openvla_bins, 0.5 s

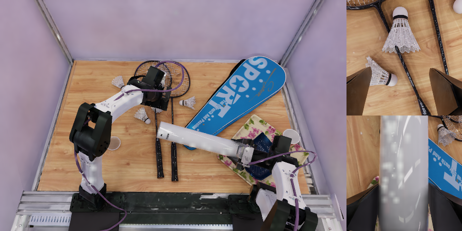R 235 134 940, -84 -23 50, 26 -97 -1, 64. L -81 -52 1060, 14 0 99, 96 25 -13, 82. Camera 982, 1 -50 -86

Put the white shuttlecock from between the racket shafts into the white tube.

128 128 128 128 128 128 126 132 123 148 102 119 125 239
